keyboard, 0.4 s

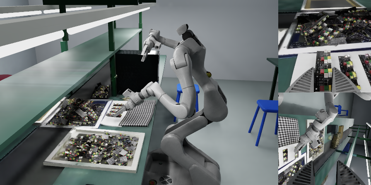R 28 416 1934, -32 42 -85, -1 -90 -44, 51. L -167 781 1685, -75 64 16, 20 -1 98, 39. Base. Camera 841, 0 34 94, 100 0 0

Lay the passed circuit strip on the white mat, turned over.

R> z2 L> f31 w2 q1 x4
